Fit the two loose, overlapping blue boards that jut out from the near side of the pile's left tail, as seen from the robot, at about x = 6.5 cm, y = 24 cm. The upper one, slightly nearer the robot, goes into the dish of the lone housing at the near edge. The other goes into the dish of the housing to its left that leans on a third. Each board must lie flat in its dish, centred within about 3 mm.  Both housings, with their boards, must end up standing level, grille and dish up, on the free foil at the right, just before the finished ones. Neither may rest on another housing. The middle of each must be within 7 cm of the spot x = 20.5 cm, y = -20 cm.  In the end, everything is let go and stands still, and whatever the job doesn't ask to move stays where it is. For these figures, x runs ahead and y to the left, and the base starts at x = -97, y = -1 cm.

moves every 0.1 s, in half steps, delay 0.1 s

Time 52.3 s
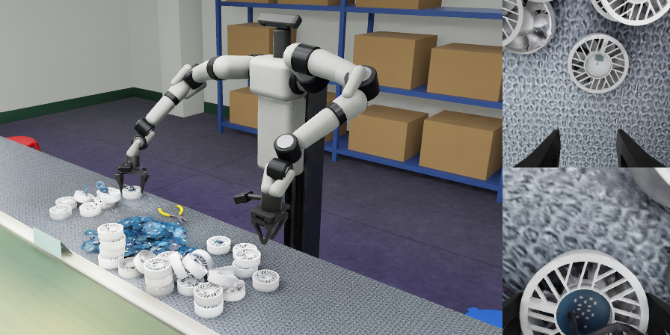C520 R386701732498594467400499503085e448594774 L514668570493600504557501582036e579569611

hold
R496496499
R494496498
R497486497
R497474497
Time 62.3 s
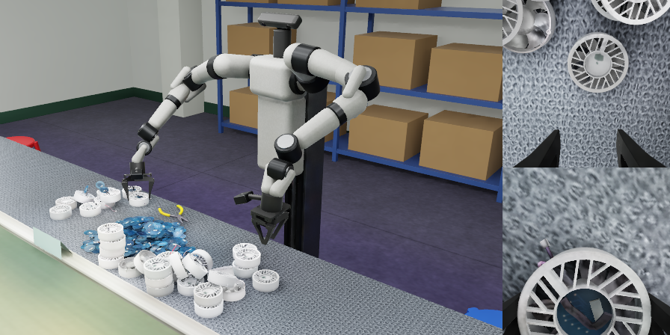C520 R396701714504594467402498482075e447595772 L514668569493600504557501582036e579569611

R498504499
R500504500
R503504500
R504504501
R503504500
R503504500
R502504501
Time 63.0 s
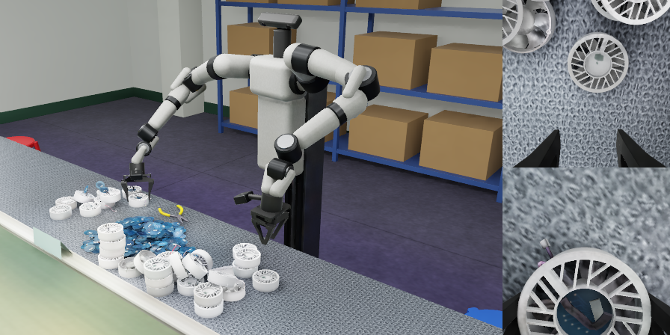C520 R396701713504594467402498482075e447596772 L514668569493600504557501582036e579569611

R503504503
R503504503
hold
R502502501500500500514
R502502501500500500513
R499500502500500500510
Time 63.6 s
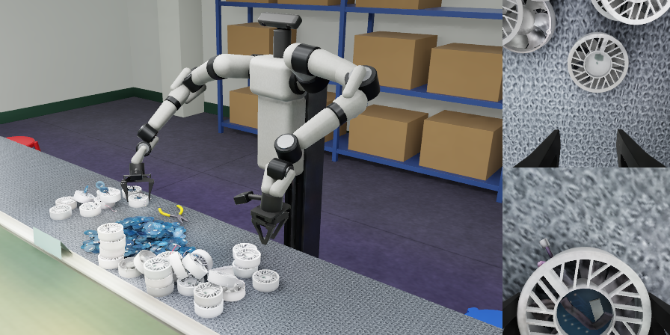C520 R396702714505594467402499482081e447596772 L514668569493600504557501582036e579569611

R495494496
R495494496
R497496497
R500486497
R500474497
R497444500
R496422502
R488402524
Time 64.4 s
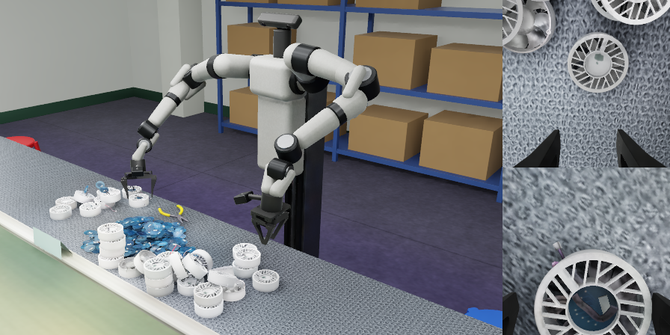C520 R398694713507594466402500481086e447588773 L514668569493600504557501582036e579569611

R482394543
R478412563
R480430567
R489452559
R493464552
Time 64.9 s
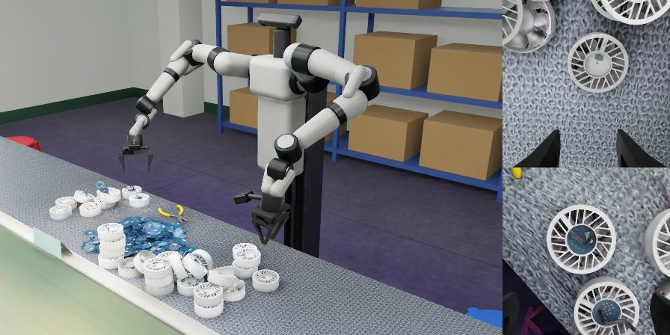C520 R394675725505594467402499482086e448569776 L514668569493600504557501582036e579569611

R493474530
R495482525
R497492513
R499496507
R499496502
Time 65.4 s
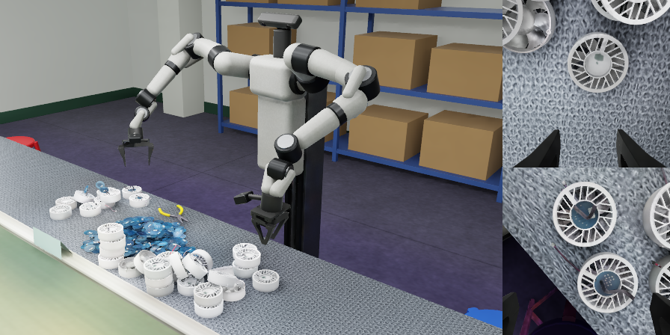C520 R394671729505594467402499481086e450564776 L514668569493600504557501582036e579569611

hold
hold
hold
hold
hold
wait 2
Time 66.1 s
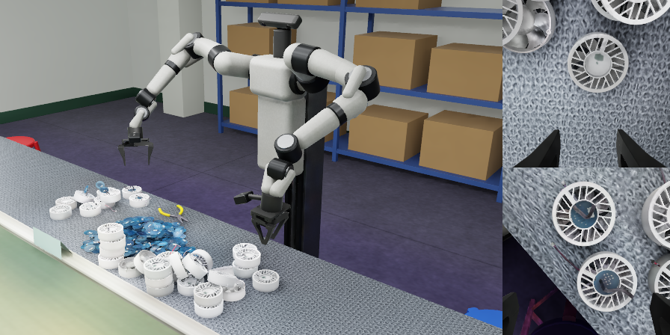C520 R393671729505594467402499482086e450564776 L514668569493600504557501582036e579569611

hold
hold
hold
hold
hold
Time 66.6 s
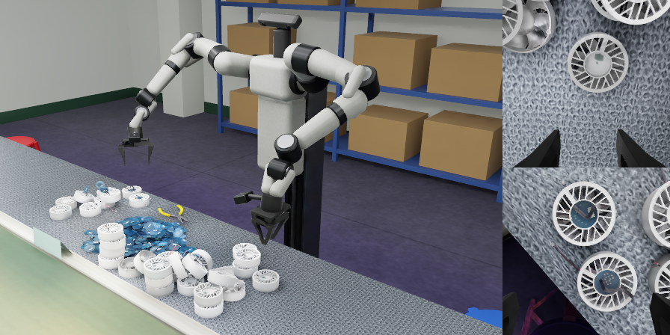C520 R393671729505594467402499482086e450564776 L514668569493600504557501582036e579569611

hold
hold
hold
hold
hold
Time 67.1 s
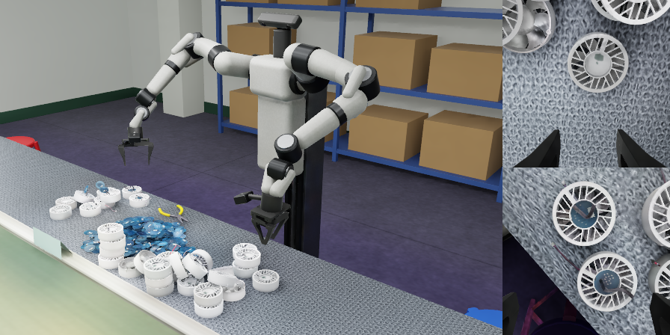C520 R393671729505594467402499482086e450564776 L514668569493600504557501582036e579569611

done
